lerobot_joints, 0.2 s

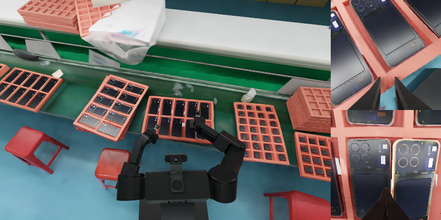R joints -46 29 64 -85 -62 -56 68, 498 -188 58, 23 3 -97, -14 -99 -6, 0. L joints 13 -15 -17 93 21 -23 -64, 444 115 41, 47 -38 -80, -65 -76 -2, 20. Camera -149 40 1312, 54 0 -84, -3 -100 -2
{"right_j1.pos": -46.0, "right_j2.pos": 29.4, "right_j3.pos": 63.8, "right_j4.pos": -85.4, "right_j5.pos": -62.2, "right_j6.pos": -55.5, "right_j7.pos": 67.9, "right_grip.pos": 0, "left_j1.pos": 12.7, "left_j2.pos": -15.0, "left_j3.pos": -17.3, "left_j4.pos": 92.9, "left_j5.pos": 21.0, "left_j6.pos": -22.5, "left_j7.pos": -63.8, "left_grip.pos": 20}

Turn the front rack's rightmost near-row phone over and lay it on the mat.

{"right_j1.pos": -44.9, "right_j2.pos": 29.3, "right_j3.pos": 63.2, "right_j4.pos": -84.4, "right_j5.pos": -63.1, "right_j6.pos": -54.5, "right_j7.pos": 67.3, "right_grip.pos": 0, "left_j1.pos": 12.3, "left_j2.pos": -14.6, "left_j3.pos": -17.6, "left_j4.pos": 91.6, "left_j5.pos": 21.1, "left_j6.pos": -22.4, "left_j7.pos": -63.9, "left_grip.pos": 20}
